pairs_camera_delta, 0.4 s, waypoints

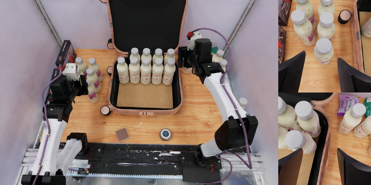R 232 -171 887, -15 -49 86, 98 -16 8, 59. L -291 -45 866, 4 -59 81, 100 3 -3, 57. Camera 961, -2 -51 -86

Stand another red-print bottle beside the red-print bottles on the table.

R: position x=-50 y=+4 z=+5 rotation rx=+0.2 ry=-3.2 rz=-5.2 grip=-1 | L: position x=+0 y=+0 z=+0 grip=-1
